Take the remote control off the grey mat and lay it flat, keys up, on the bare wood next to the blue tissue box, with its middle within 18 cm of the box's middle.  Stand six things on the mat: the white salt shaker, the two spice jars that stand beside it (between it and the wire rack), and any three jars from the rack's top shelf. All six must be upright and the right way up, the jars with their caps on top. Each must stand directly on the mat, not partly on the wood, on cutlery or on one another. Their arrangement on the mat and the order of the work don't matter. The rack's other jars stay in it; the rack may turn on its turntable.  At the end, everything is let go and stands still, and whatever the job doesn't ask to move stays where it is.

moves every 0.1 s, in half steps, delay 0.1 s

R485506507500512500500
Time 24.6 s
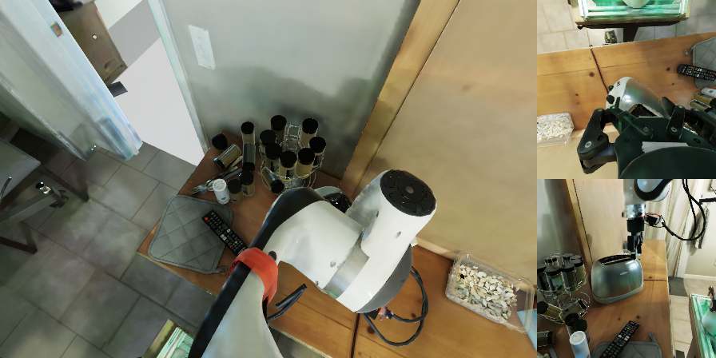C561 R538665288494600499417495556088e471567197

R469512515500526500500
R451520525499540498500
R439524531499548498500
R434526535501554497495
R433526533501556497495
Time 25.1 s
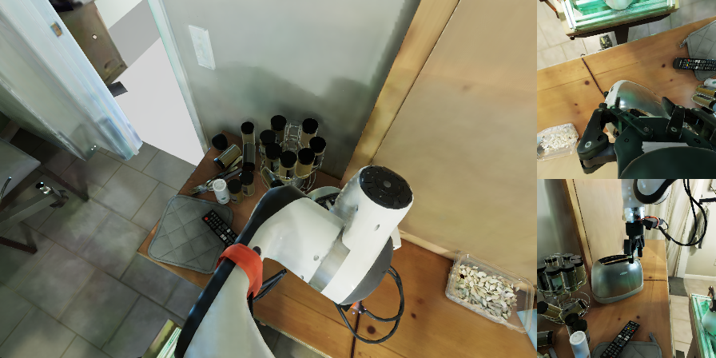C561 R531668291494600498428497570087e470567198

R435526532503558497495
R434524530503558497500
R434524530503558497500
R434522528503558497500
R434522528503558497500
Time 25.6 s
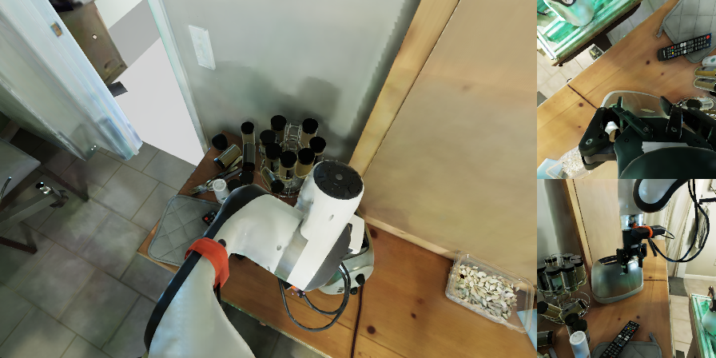C561 R519674297495600499456499590081e468567199

R434522528501558497500
R436522528501558497500
R436524530502558499500
R437526532502558499494
R437528534502558499494
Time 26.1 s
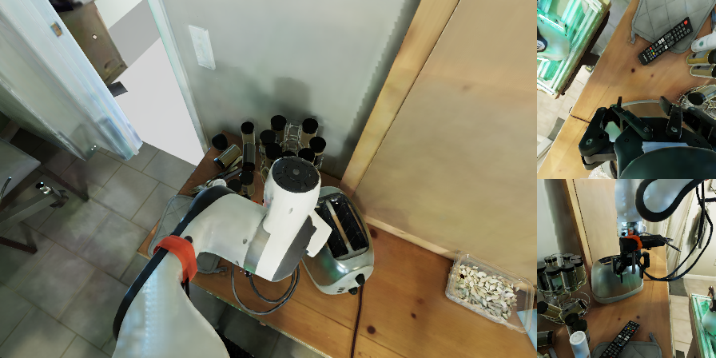C561 R507678302497600499490500599080e466568200

R436528534502558499494
R436530534502558499500
R436530534502558499500
R436530534500558500500
R436530534500558500500
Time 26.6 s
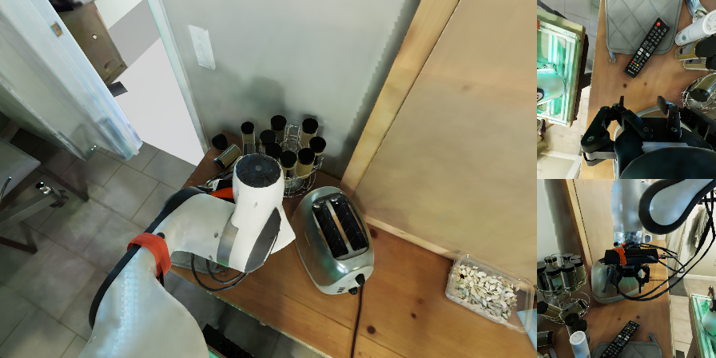C561 R494683308499600500525500597074e464568203

R436528536500560500500
R439528537500560500495
R439528539501560502495
R441530543501556502495
R445530544501550502500
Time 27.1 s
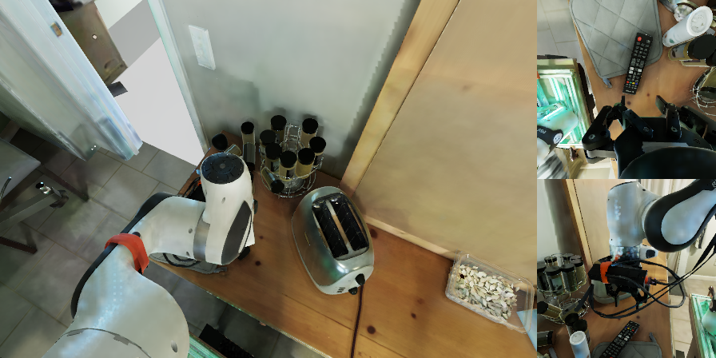C561 R482689312501600500557500582069e464567208

R461522536501536504500
R471522533501522502500
R477522531501514502500
R479522530501508502500
R482520527
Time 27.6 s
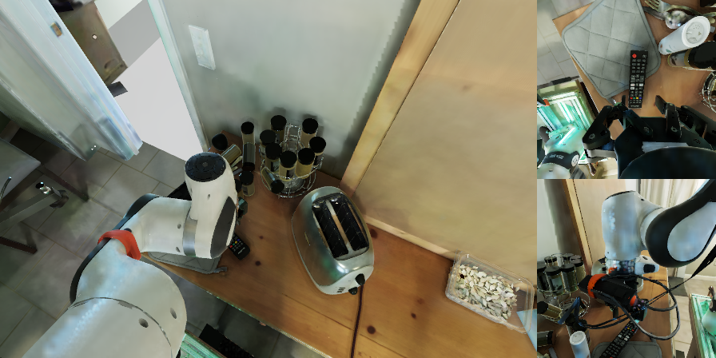C561 R473694316500600500570500571067e466567214

R487516525
R495510523
R497508522
R496508520
R494510521
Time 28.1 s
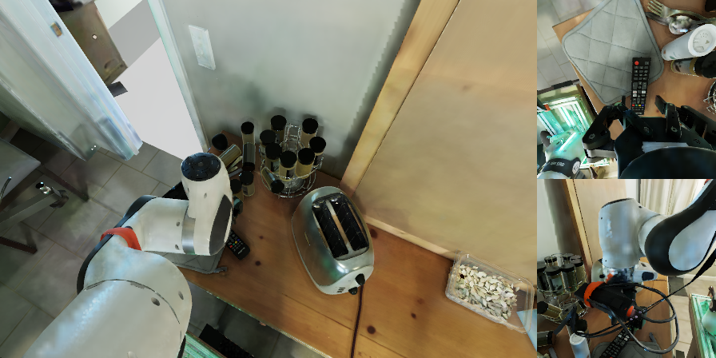C561 R470697318499600500570501571067e468567217

R494512519
R496508518
R499504517
R504500518
R506498517
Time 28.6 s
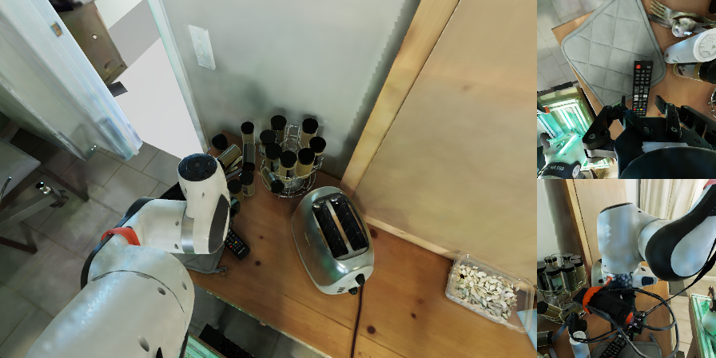C561 R468699319499600499571501571067e470568220

R507498515
R504500511
R503500508
hold
hold
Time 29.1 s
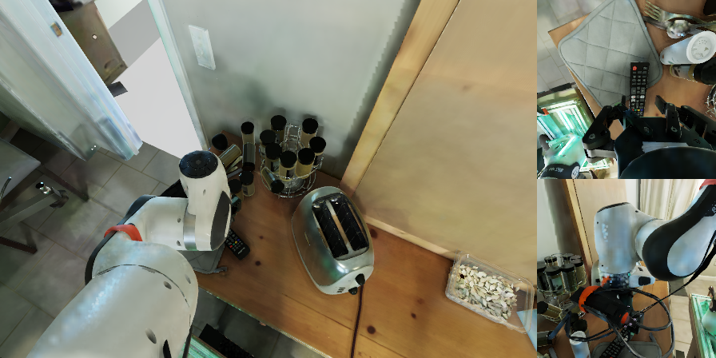C561 R469699320499600500571500570067e470568221

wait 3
R501514496
R501526491499502498500
R501526491
R501534489
R501534491
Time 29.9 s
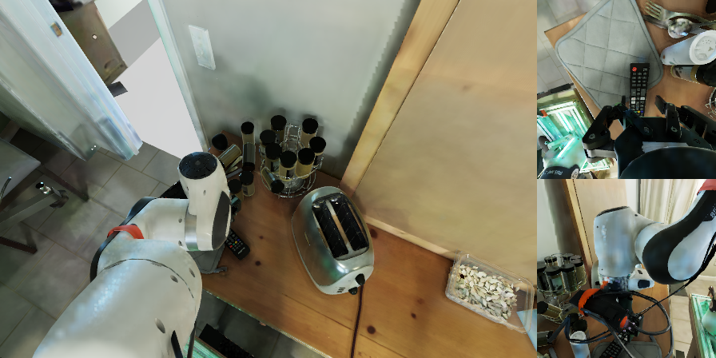C561 R469701321500600500572500570067e472568223

R503532491
R503528491
R504526492
R504526492
R501526491
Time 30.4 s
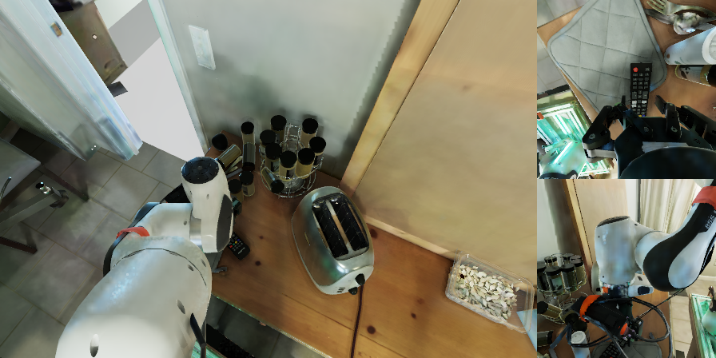C561 R469705321500600500572500570067e474568226

R501526491
R503520491
R503514491
R505508490
R505506490
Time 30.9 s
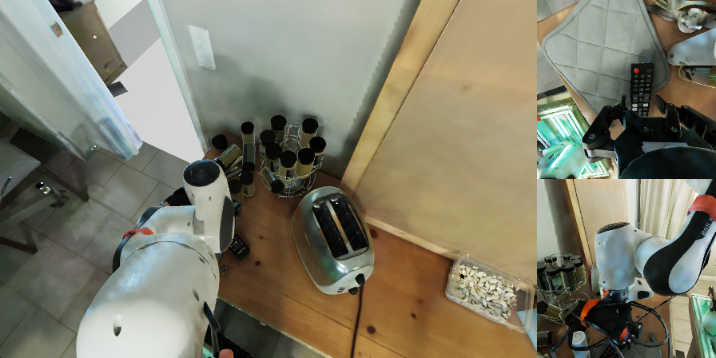C561 R468708321500600500572501569067e476569229

R505504490502500499460
R503504491502500499460
R504502492500500500460
R504498494499500498460
R503496497500500500460
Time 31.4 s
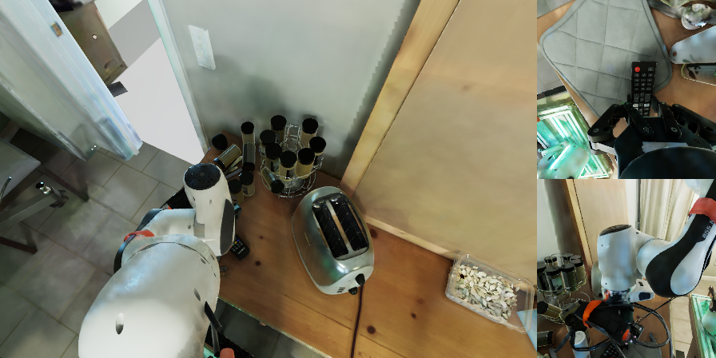C561 R469709320500600500572500569045e476569229

R504496499500500500460
R504496499500500500460
R502496499500500500460
R502496499
hold
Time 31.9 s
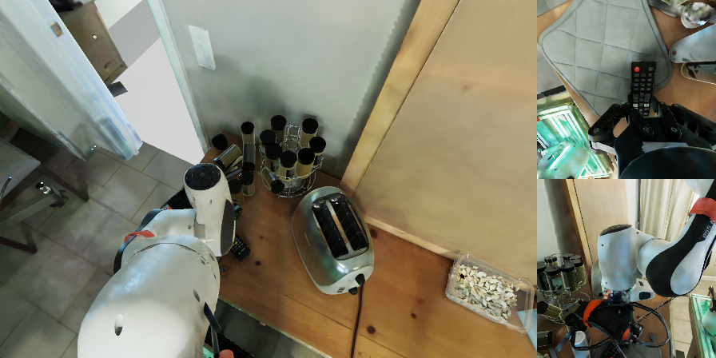C561 R469709320500600500572500569044e476569228

hold
hold
hold
hold
hold
hold
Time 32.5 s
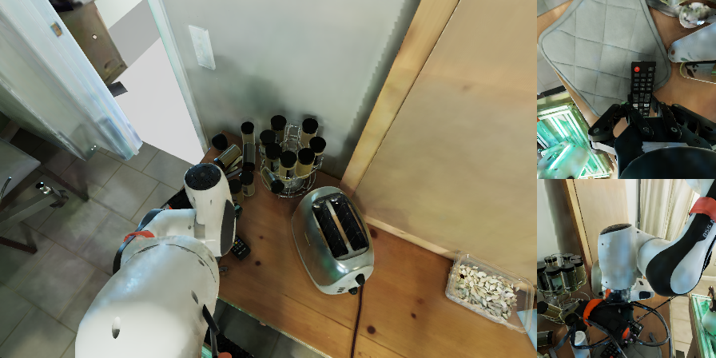C561 R469709320500600500572500569044e476569228

R497474499
R499448498
R514414478499496498490
R528388463499494496490
R541396446501490496490
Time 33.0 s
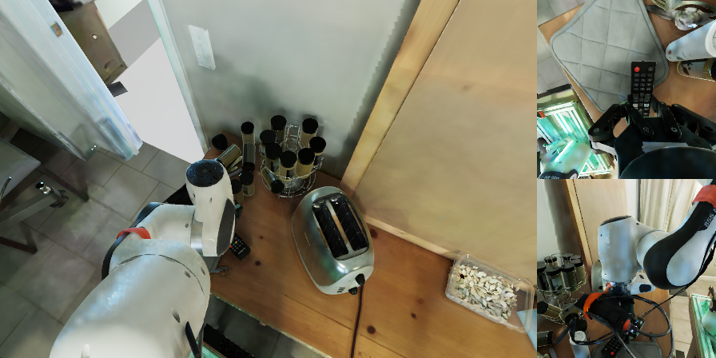C561 R470703318498600499572502570044e472568222

R549412433501488496490
R552436423501488496490
R553450419499488496490
R553456419499488498490
R551456420499488498490
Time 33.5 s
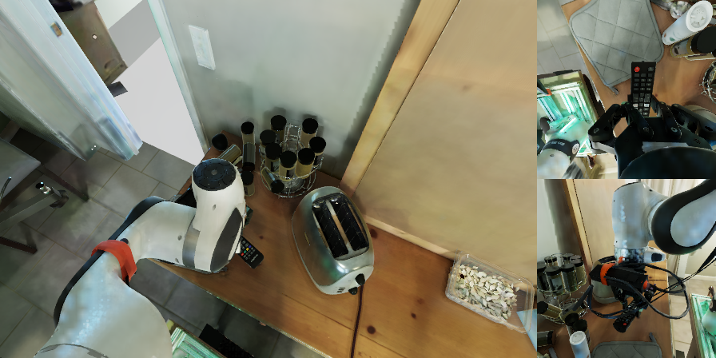C561 R479688308499600499566501575044e460569203

R552456422499488498490
R552456422499490498490
R552456422500490500490
R554458421500488500490
R556458422499488498490
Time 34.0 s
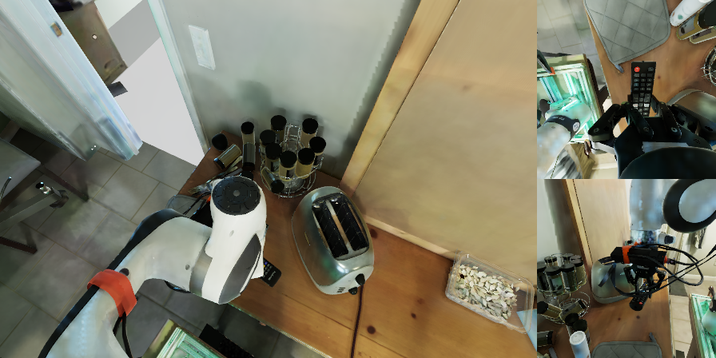C561 R489680294499600499561501579044e454573188

R559460423499488496490
R566462421496488495490
R575466420496488493490
R579468421496490493490
R583470422496490493490
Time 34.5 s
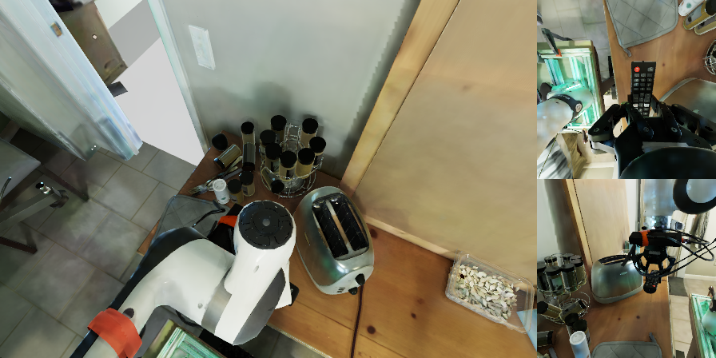C561 R498673282497600501554501584044e449578177

R587472420494490494490
R588474422494490494490
R590478423494490494490
R593482425494490496490
R594486427492490496490
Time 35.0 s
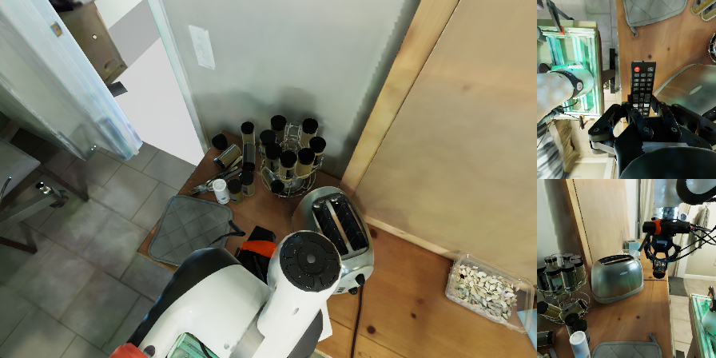C561 R511668270498600501547500588044e446582172

R597492430492490496490
R600494433491490497490
R601496437490490495490
R605498442491490497490
R611502448491490497490
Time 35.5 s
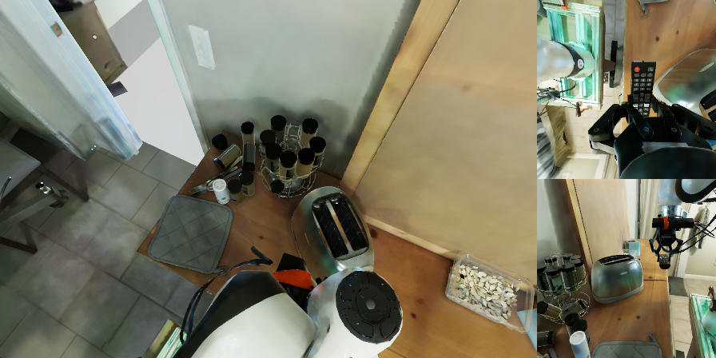C561 R526667259498600502540499592044e445582173

R618504454491490497490
R623510459491490497490
R626512460491490497490
R626514462491490497490
R629518463488490496490
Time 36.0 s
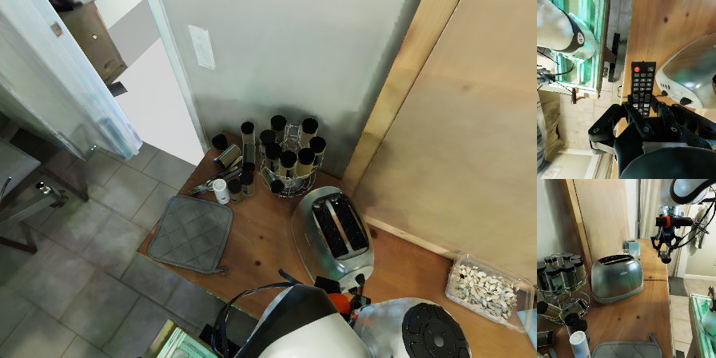C561 R541668252498600502532499595044e450577178

R629520463488490496490
R629522463488490496490
R630524465489490497490
R632526465489490497490
R632526465489488497490
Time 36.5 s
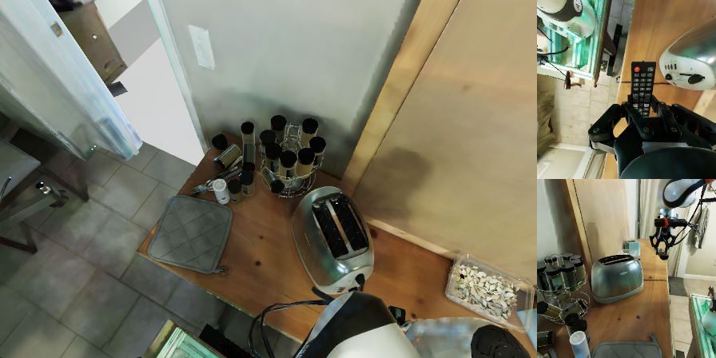C561 R558670247498600502526498597044e460571186

R632528465488488496490
R632530465486488496490
R632532465486488496490
R632534466486488496490
R632536466487488498490
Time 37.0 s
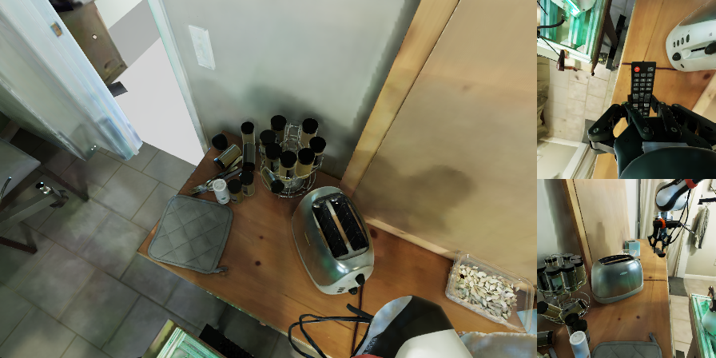C561 R576674243499600502518498598044e474568195

R631536469489488497490
R630536473489488499490
R629538476491490499490
R627538477491490499490
R629540476491488499490
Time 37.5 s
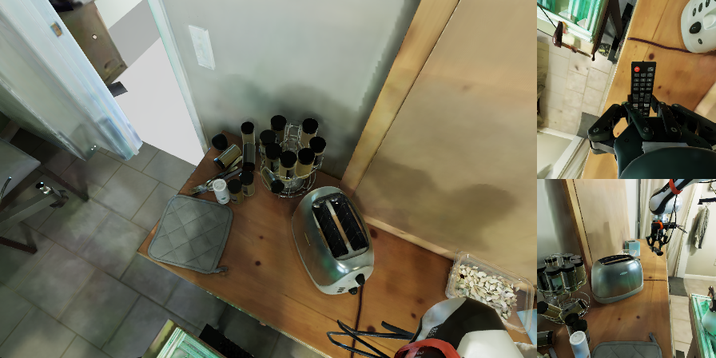C561 R594678238499600500510500599044e488567205

R629540476491488499490
R628540474491488499490
R628542474491488499490
R628542474491488499490
R628544474491488499490
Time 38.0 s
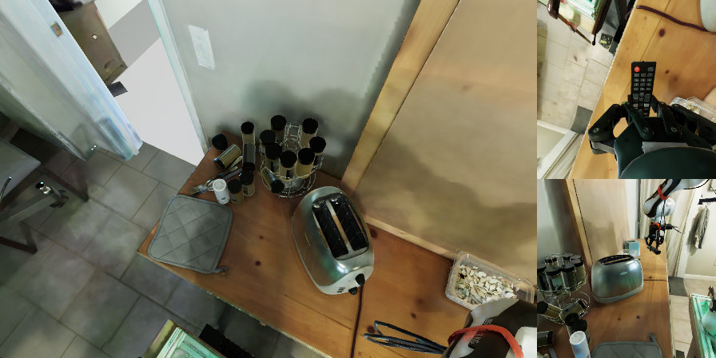C561 R611682235500600499502501600044e503571215

R628544474491488499490
R626546475491488499490
R625546475492488501490
R621546477491488503490
R619548477491488503490
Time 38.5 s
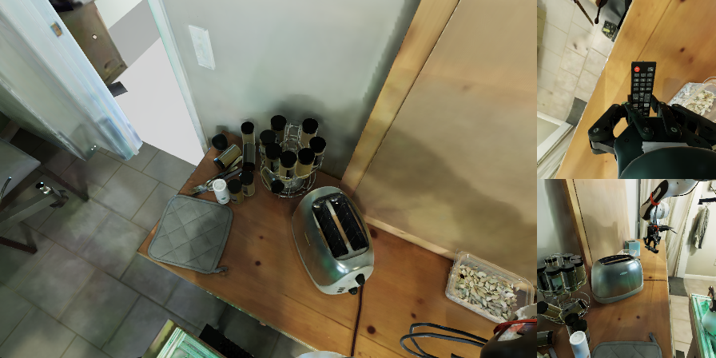C561 R630686230502600499495501600044e517578222

R618548480491488505490
R618550480493488504490
R618550480493488504490
R617552478493488504490
R601566481493490504490
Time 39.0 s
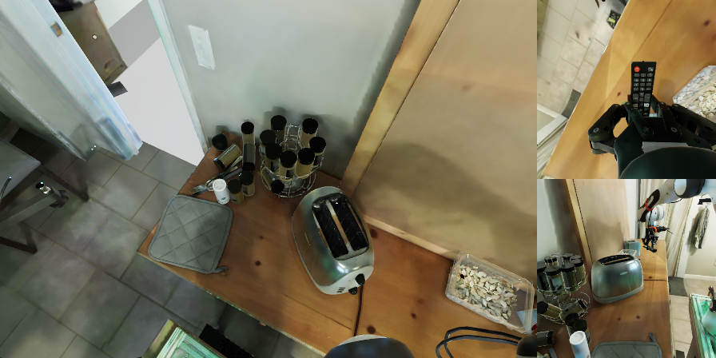C561 R648691227502600497487503599044e531589225

R583576485495494504490
R565580491495496504490
R552574493495498504490
R542564494495498504490
R532554496
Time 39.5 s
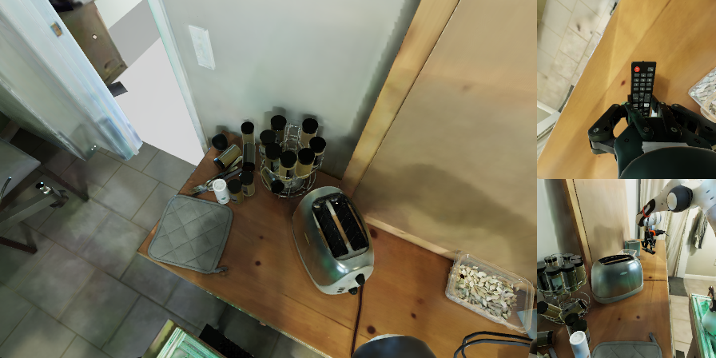C561 R658700225502600496483504599044e542600225

R524548496
R518546496
R514544497
R513544496
R513546496
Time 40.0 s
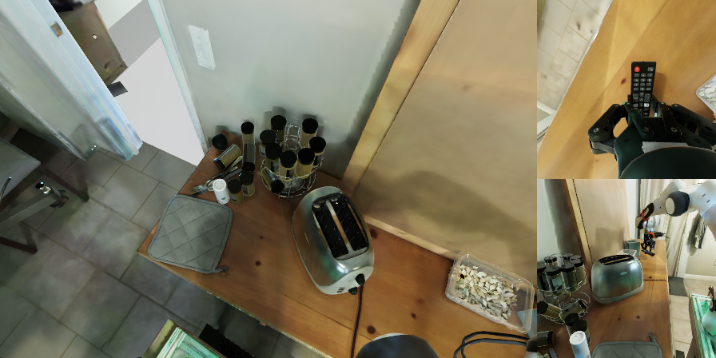C561 R660704225501600496483504598044e544604226

R515542495
R516538497
R518532496
R518530496
R518528496
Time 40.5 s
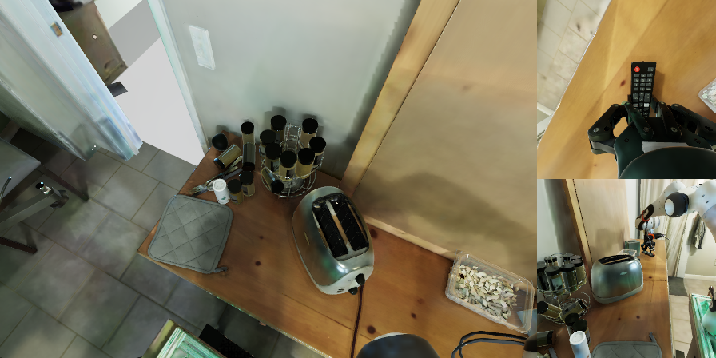C561 R660706225500600496483504598044e545605226

R518528496
R515526495
R513520496
R509510497
R504504499
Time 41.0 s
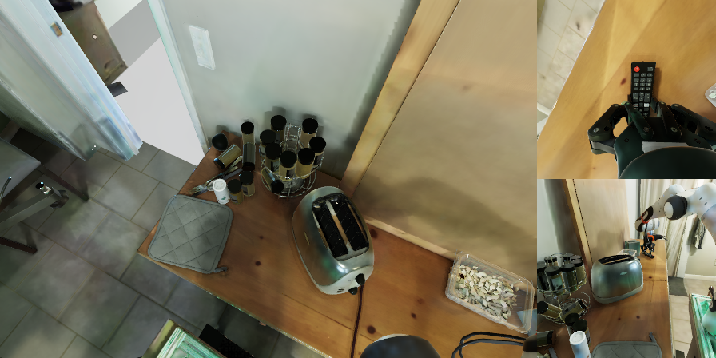C561 R662709224500600496482504598044e547608225

hold
hold
R497500497
R497500497
R497500497
R497500497
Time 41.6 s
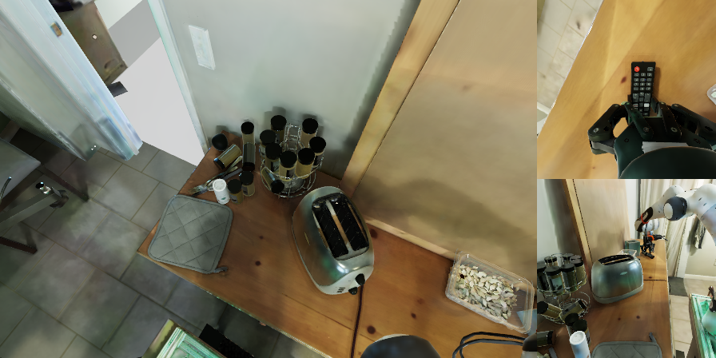C561 R662710224501600495482505598044e547609225

R497500497
R497500497
R495500497
R496502499
R496504499
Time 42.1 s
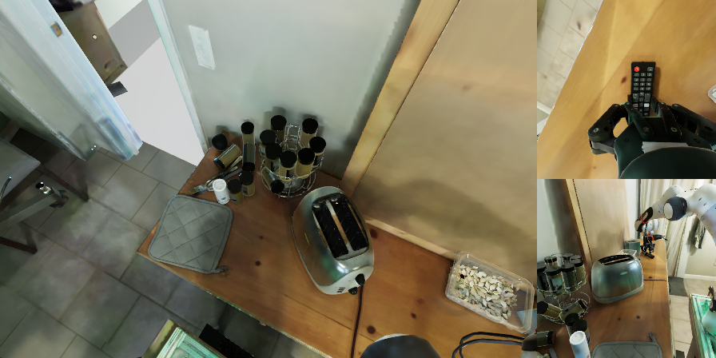C561 R662710224501600495483505598044e547609225

R496504499500500500523
R496504499500500500523
R496504499500500500523
R497502499500500500517
R498500501500500500509
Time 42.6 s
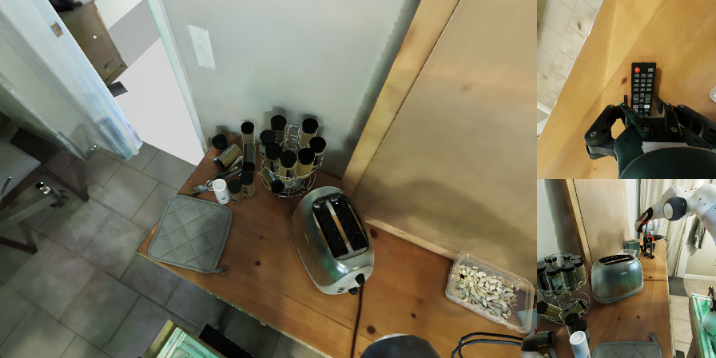C561 R662710224501600494483506598063e547609225

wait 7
R499476503
R499456503
R499458503
R496464501
R492478501
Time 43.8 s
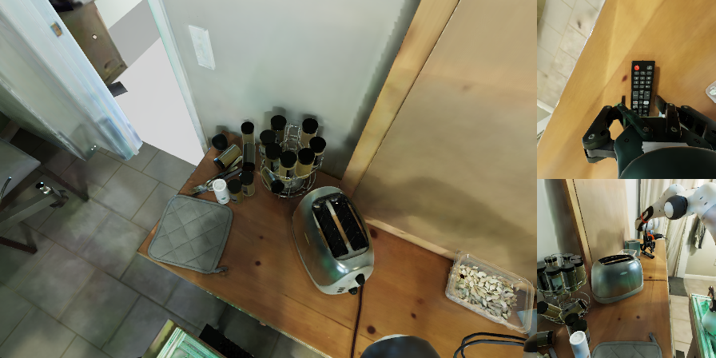C561 R663707224502600495483506598067e547608225

R489490499
R487494500
R487494500
R489492499
R494492500
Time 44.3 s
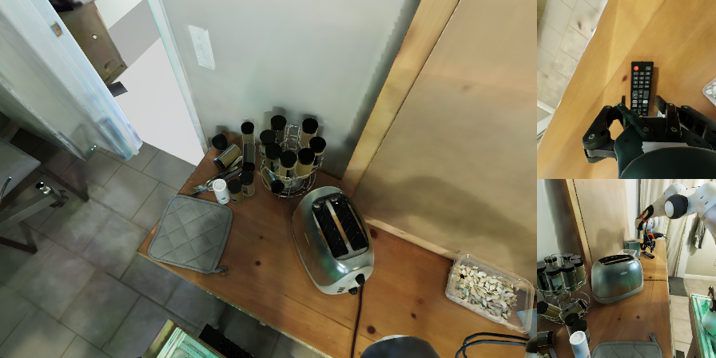C561 R662706224501600495483505598067e546607225

R498494501
R502496499
hold
hold
hold
